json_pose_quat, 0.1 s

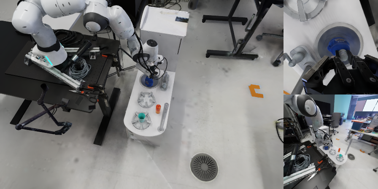R 577 211 60, -1 0 -100, -90 43 1, 25. Camera 760 -675 1266, -14 50 -85, 96 27 0
{"arm": {"position": [0.577, 0.211, 0.060], "rotation": [0.005, 0.533, -0.846, -0.004], "gripper": 0.025}}

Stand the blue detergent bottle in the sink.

{"arm": {"position": [0.581, 0.212, 0.054], "rotation": [-0.001, 0.536, -0.844, -0.002], "gripper": 0.000}}
